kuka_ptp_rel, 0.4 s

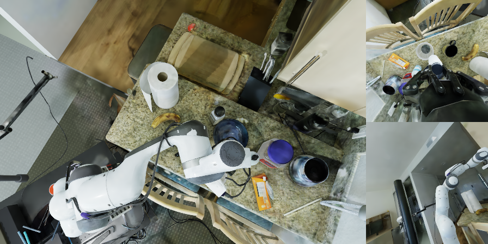R joints -12 21 -6 -61 2 83 -30, 626 -183 308, 1 -2 -100, -20 98 -2, 39. Camera 477 -153 1274, 12 18 -98, 84 -54 1

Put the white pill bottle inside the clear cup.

PTP_REL {A1 -2.31, A2 -1.49, A3 -0.39, A4 -5.24, A5 -0.08, A6 3.52, A7 -4.69}
GRIP(0.0)
